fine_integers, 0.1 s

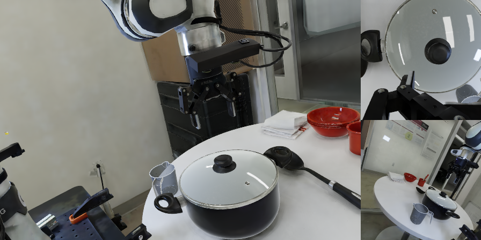R 464 -86 255, 0 0 -100, -95 31 0, 84. Camera 93 -501 469, 52 79 -32, 76 -60 -23
46386,-8645,25521,-18389,25422,-2,8419

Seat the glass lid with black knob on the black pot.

done
